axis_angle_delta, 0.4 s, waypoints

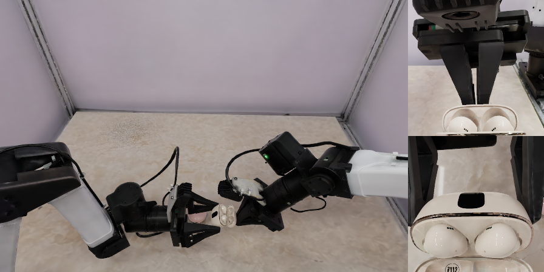R 174 -77 129, -6 66 -75, 100 0 -8, 0. L 172 -18 141, 3 -100 5, -100 -3 1, 53. Camera -146 -6 657, 75 2 -66, 3 -100 0

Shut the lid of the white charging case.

right position: -0.1 1.4 3.2; rotation: 0.87 -0.09 0.48 1.9
left rotation: 0.01 -0.73 0.68 0.1; gripper: 4.3
